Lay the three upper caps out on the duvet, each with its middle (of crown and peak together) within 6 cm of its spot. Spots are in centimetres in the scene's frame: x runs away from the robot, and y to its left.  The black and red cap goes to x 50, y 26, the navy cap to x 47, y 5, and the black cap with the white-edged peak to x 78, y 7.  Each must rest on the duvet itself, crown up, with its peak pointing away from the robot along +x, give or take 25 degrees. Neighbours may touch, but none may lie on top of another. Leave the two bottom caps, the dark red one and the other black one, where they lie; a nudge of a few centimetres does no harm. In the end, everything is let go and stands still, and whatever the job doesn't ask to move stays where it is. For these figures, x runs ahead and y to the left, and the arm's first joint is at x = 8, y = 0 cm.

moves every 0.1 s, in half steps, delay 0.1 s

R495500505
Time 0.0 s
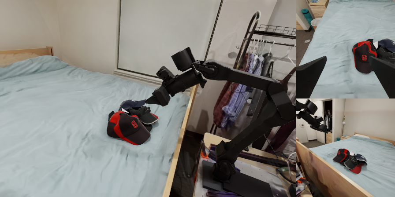C524 R509564390426563525532501595087

R481498518500504500500
R464500539500508500500
R447500562502512502500
R434504583502516502500
R423512603502518502500
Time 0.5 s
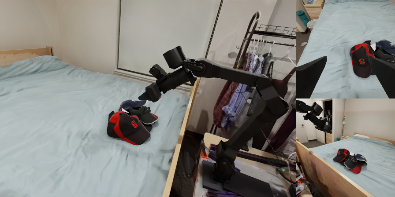C524 R499565401428562530539501592086

R420524623501520504500
R422538642503522505500
R429552656503522503500
R439564667502524502500
R451578669502524502500
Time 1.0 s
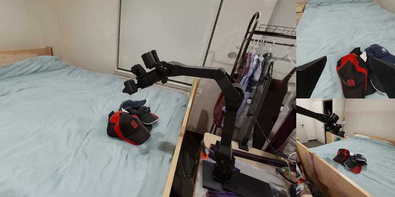C524 R481576437434560545556501583086

R467590669503522503500
R485598665503522503500
R500600654502522502500
R512596636502520502500
R519588615503516503500
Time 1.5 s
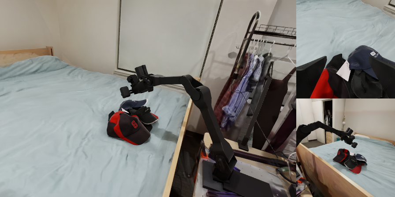C524 R478602476443559557571500571086

R520576593503512503500
R517556568502510502500
R510532537
R501514513
hold
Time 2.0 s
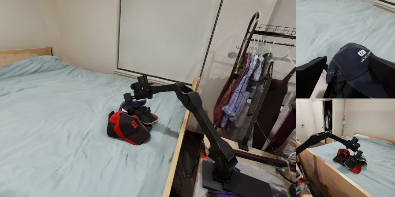C524 R482615491447558562576501565086

hold
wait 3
R494500509504500501500
R487502520505502503500
R486502526507502506500
R486504526507500506500
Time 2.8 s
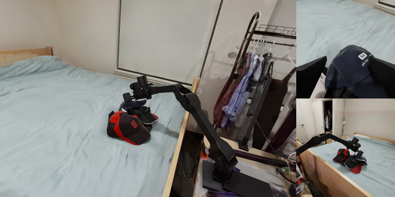C524 R480615494445554564576500565086

R484502525507500506500
R485502527505502505500
R490500516
R496510507
R498524502
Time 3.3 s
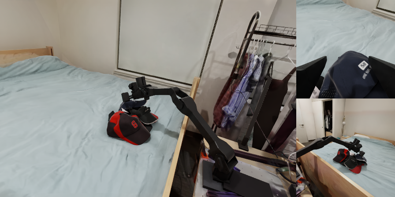C524 R477616499444550566576500565086

R498532502
R499534504498500498500
R499532504
R499528504
R500518502
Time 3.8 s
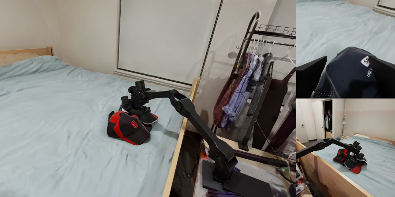C524 R477623499444550566576500565086

R502512500
R500510498
R500508498498500500460
R500506498497500497460
R500506500498500498460
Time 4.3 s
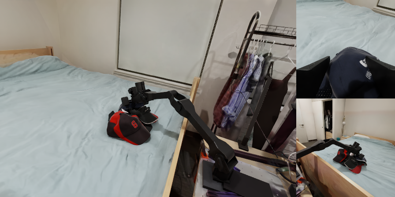C524 R477624500444550566576500564052

R500504500500500500460
R500504498500500500467
R500508498498500498475
R502506500498500500477
R502504500498500500477
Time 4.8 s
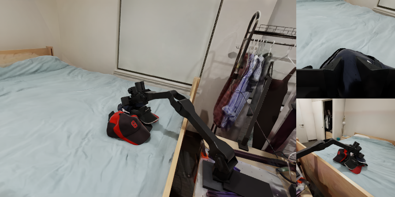C524 R477624499444550566576500565024

R500504500500500500477
R500490498
R503480497
R505472497
R503464497
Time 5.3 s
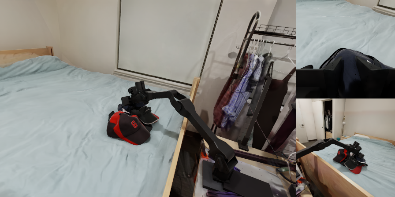C524 R477623499445551565576500565024

R503464497
R503464497
R503458497
R500456498
R500470500
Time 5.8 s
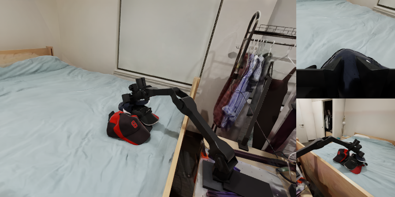C524 R478617498445553565576500565024

R498480502
R498486502
R498484502
R500488502
R498486502
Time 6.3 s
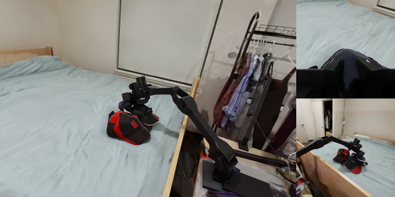C524 R478616498445552565576500565024

R498488502
R500490502
hold
hold
hold
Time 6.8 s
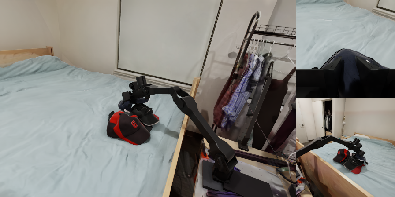C524 R478615498445552565576500565023

hold
R480480479501492504490
R431430416500474518490
R380370333501448533490
R365330264503430542490
R422390340502454527490
R449404337500456525490
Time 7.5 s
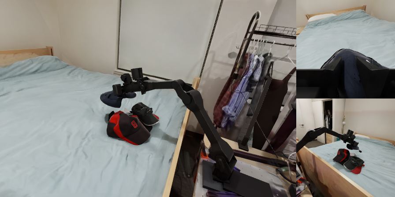C524 R454585460413532537543514589023

R465402322499452524490
R474414338499458520490
R488452419502478511490
R504496493
R503506507
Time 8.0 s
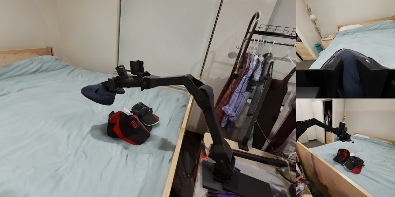C524 R450572436404522516521519596023

hold
hold
R499506487498498500490
R498522456495494495490
R498540418492488488490
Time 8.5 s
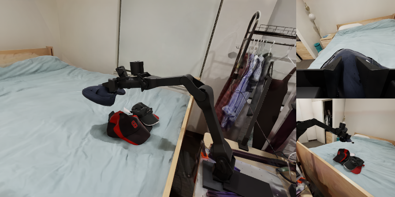C524 R450574433404523515520520596023

R503556378489482483490
R516568352486478480490
R532576335485474478490
R547582332485474476490
R560582337487474476490
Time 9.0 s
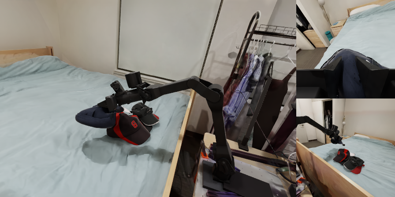C524 R455590396409540493505529596023

R568578354489476477490
R570566381492480480490
R559548411495484485490
R539532447496490489490
R515514481
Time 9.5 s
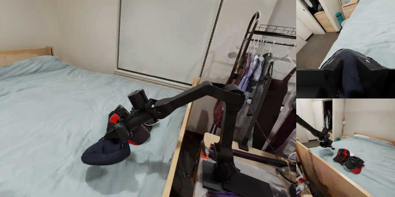C524 R470604369419553475494535594023

R502502498
hold
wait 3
R500512498
R500524500
R500530500
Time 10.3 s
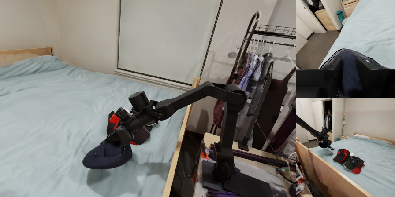C524 R471606368419553475494535593023

R500532500
R502532500
R502524500
R500516500
R500512500
